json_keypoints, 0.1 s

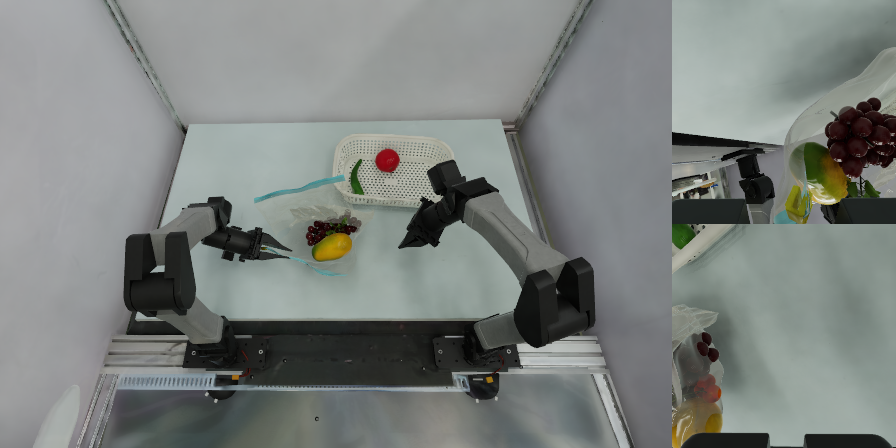R 226 -132 147, 14 43 -89, -49 -76 -44, 0. L 215 153 130, -4 -83 -55, 93 -23 29, 14. Camera -177 1 955, 50 3 -87, 0 -100 -3
{"right": {"points": [209.4, -183.3, 254.1, 231.2, -124.5, 151.3, 221.5, -139.6, 142.6]}, "left": {"points": [219.8, 253.1, 196.2, 231.0, 149.4, 134.6, 199.6, 157.3, 124.8]}}

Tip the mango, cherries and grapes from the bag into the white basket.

{"right": {"points": [209.3, -183.4, 254.2, 231.2, -124.8, 151.3, 221.5, -139.9, 142.5]}, "left": {"points": [227.9, 256.3, 229.1, 233.7, 146.1, 181.0, 214.0, 147.9, 178.5]}}
